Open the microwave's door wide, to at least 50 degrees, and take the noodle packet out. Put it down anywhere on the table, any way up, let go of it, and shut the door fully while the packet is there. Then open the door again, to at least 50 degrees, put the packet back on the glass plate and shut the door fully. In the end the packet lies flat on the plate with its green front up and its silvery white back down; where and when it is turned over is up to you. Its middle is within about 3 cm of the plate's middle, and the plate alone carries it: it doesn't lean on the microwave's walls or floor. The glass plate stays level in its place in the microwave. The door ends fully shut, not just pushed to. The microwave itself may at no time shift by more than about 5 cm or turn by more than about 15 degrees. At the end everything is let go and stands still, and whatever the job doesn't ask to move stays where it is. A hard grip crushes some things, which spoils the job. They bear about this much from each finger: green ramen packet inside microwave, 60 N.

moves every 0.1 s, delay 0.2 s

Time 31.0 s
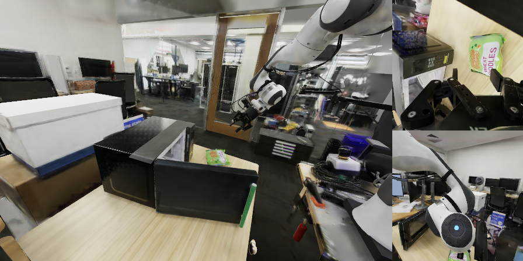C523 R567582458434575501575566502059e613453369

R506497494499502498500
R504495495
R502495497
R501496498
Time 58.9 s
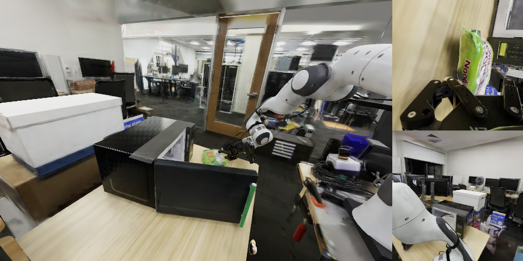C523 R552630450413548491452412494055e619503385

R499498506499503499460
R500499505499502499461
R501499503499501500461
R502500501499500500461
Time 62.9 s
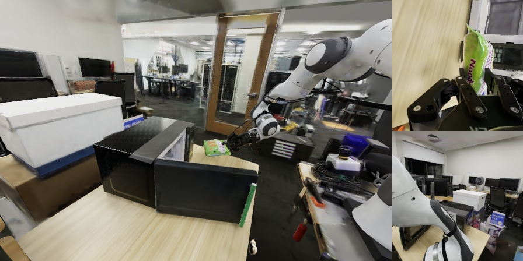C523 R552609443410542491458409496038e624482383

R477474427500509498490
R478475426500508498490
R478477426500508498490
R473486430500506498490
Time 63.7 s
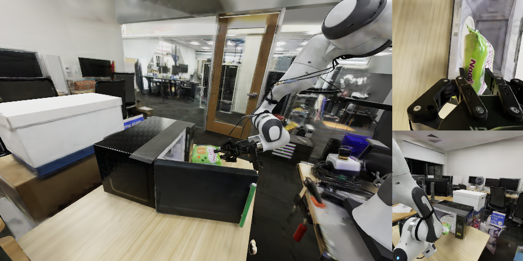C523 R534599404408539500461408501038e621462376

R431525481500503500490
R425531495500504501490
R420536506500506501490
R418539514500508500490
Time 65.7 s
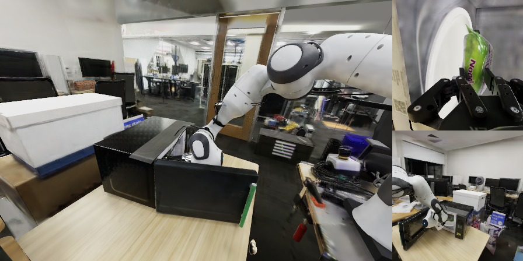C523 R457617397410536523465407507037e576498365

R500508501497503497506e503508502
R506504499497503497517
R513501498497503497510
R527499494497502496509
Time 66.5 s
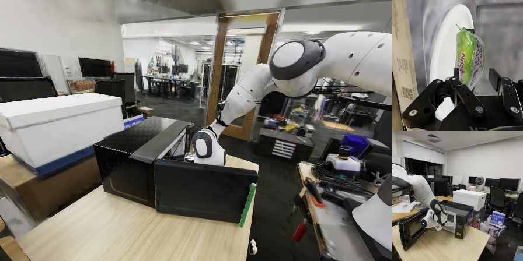C523 R462616397410537524464407507054e580495368

R579482485496488499500
R565483484495490499500
R550486484495492499500e523465504
R528490485495495499500e509475498
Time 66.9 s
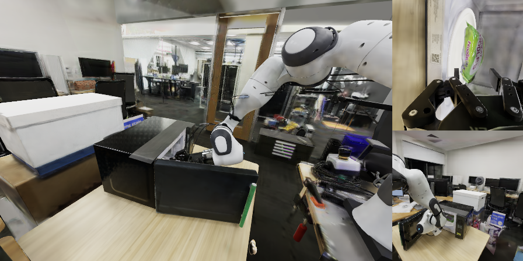C523 R482613397409538515462408502054e591486374

R512494486496497499500
R502496488496498499500
R499498491496499499500
R499500494496499499500
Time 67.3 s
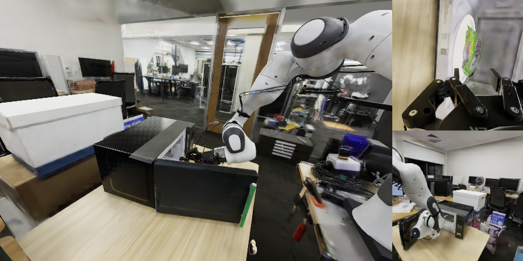C523 R492610395408538511462407501054e597479376

R499501495496500498500
R500501497497500498500
R500501498
hold
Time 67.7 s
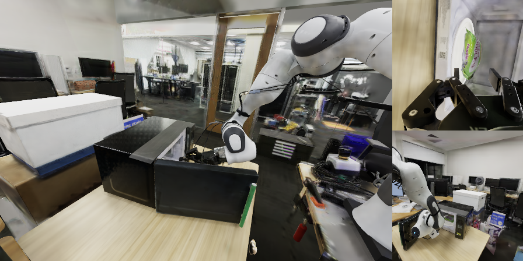C523 R492609393408538510462407502054e597478375

R501502500
R502502501
R501502501
R501502501
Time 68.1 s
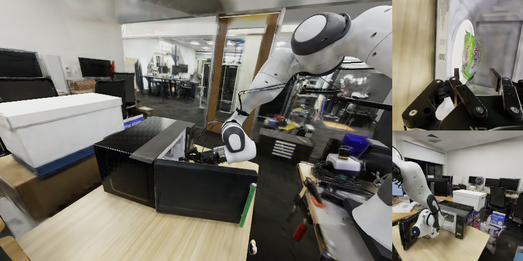C523 R491609393408538509462408504054e596477375

hold
hold
hold
hold
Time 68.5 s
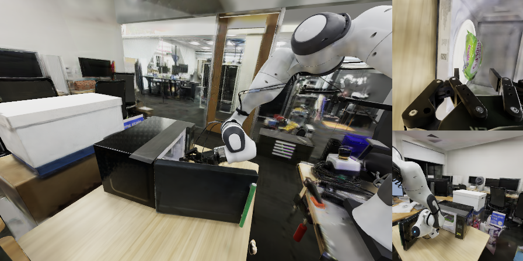C523 R492610393409540509461408504054e596477375

R505496501500500499500
R512491501500499498500
R528478502499498495496
R542465502499496493500
R552451503499495492500
R557440503499495492500
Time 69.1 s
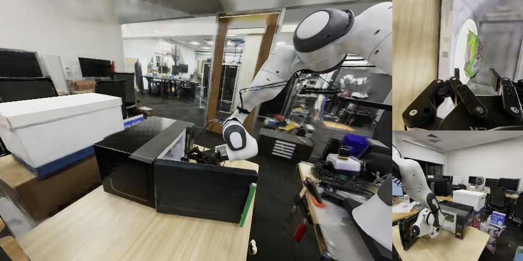C523 R495608393410543508457410504051e597473374

R554432501499496491500
R551428497499496490500e524420451
R545426494499496489500e519421440
R541424491499497488500
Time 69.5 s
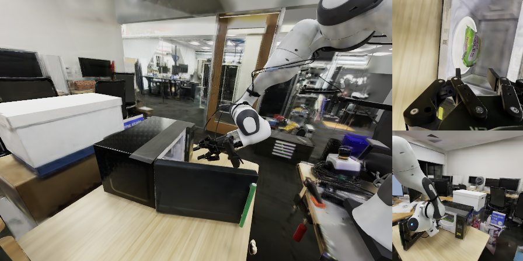C523 R510593398414551505449414503049e605456368

R537432480498495486500
R535442470496494484500
R533464447492489480500
R532482430489486476500
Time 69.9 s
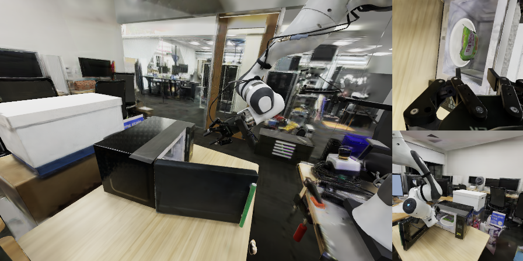C523 R520576399420560503440420502049e609438354

R533495418488485471500
R535500414489486469500
R538498416492489467500
R542495419496491466500
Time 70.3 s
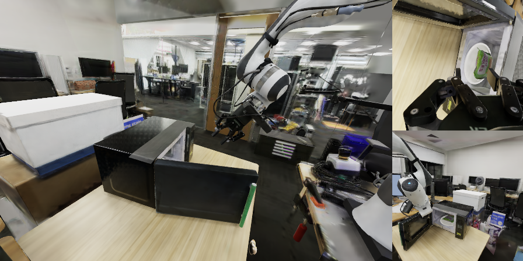C523 R530568381440578485421439500049e611426334

R547491421502493466500
R550489421506494466500
R551489424509496470500
R551489428512497473500
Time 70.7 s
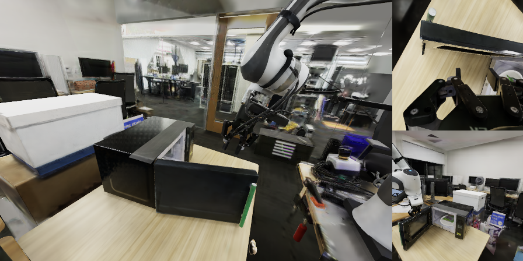C523 R540567359471593478405469494049e612421316

R545491445511497480500
R538493460509497485500e529506434
R528495478506498490500e521505459
R519497489502498493500
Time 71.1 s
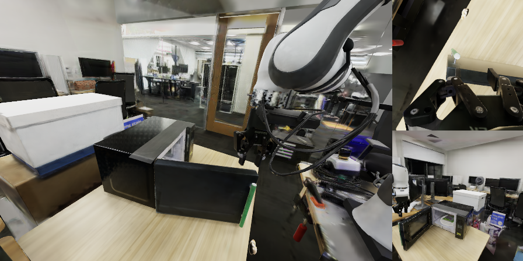C523 R550565339494599488401493490049e618419293

R513499493499498495500
R509501494497498496500
R507501494497498496500
R507501493497498496500
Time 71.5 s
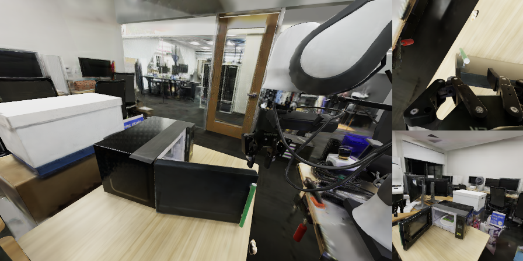C523 R554564336498600494400497491049e623420284

R505501494497498497500
R502500497498498498500
hold
R498498501
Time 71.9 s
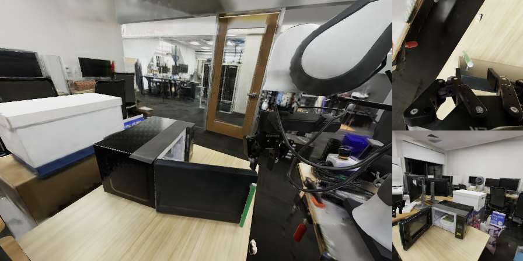C523 R556565335501600492401500489049e623420284

R497498501
R498499501
hold
hold
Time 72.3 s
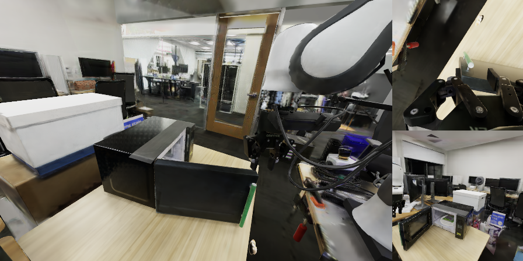C523 R556564334501600491401500489049e623420284

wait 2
R501510500
R503519501501500499500
R502532499
R500543497500501500500
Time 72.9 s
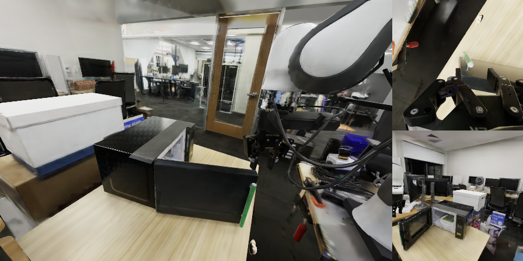C523 R556564335501600491401500489049e623420284

R498550494499502501495
R496552491498503502495
R496548492496504503495
R497543493495505503500
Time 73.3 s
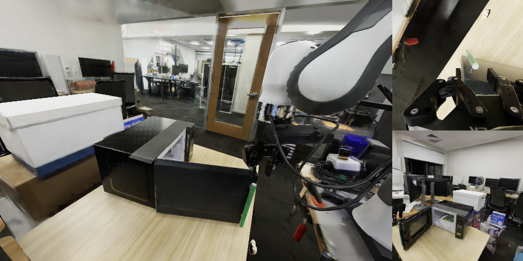C523 R558573336503600494401502487047e615419295

R491532491495504503500
R486523488496504504500
R483514488497503504489
R483508489498503503489
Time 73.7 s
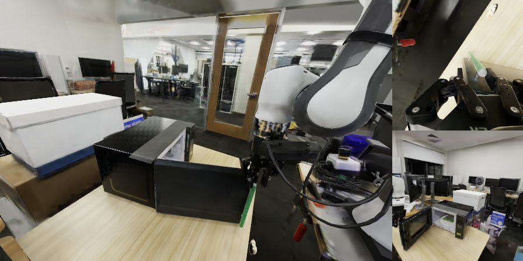C523 R558583337503600493401502487043e609421314

R487505490499502502460
R491504492499502502468
R493504492499502502469
R495505492499502502479
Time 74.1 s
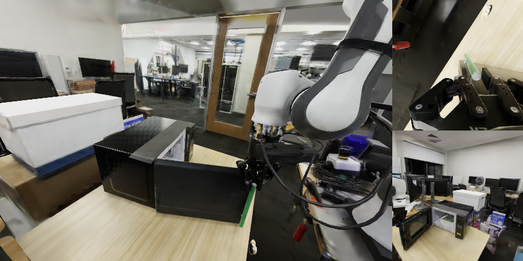C523 R555585335502600491401501488026e607422320

R496505492499502502486
R496505492499502502486
R496505492499502502486
R496505492
R496505492
R496505492
R496505492
R498504499500500501490
R500504505500498501490
R504503523501493501490
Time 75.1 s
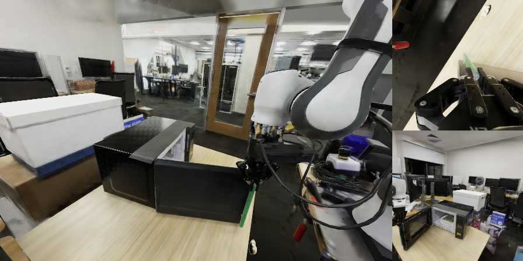C523 R555585336502600491401500488015e607422321

R507502539501489501490
R506502560501485501490
R505501576502482501490
R499501586502481501490
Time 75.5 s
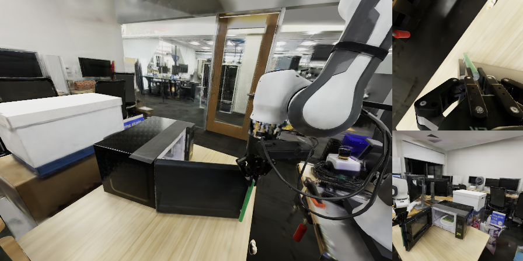C523 R556585341502600493402500482015e607423322

R493501590502481501490
R484502590502480501490
R478502589503480501490
R470502586503480501490
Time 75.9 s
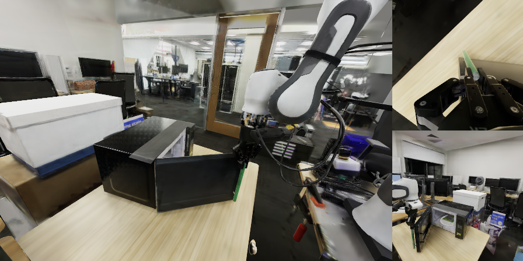C523 R555585366501600496408499460016e609426334

R464502585503481501490
R456502581502481501490
R450503579502481502490
R445503573502481502490
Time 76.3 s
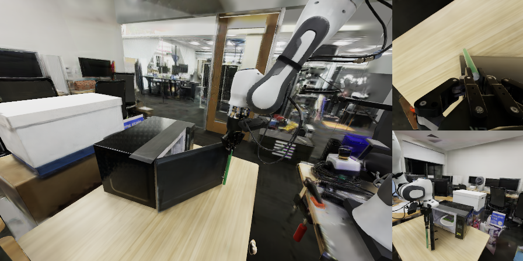C523 R546585390500600500419500442016e607433345

R442503568502482503490
R444503558502484502490
R446503550502485502490
R453503540501488502490
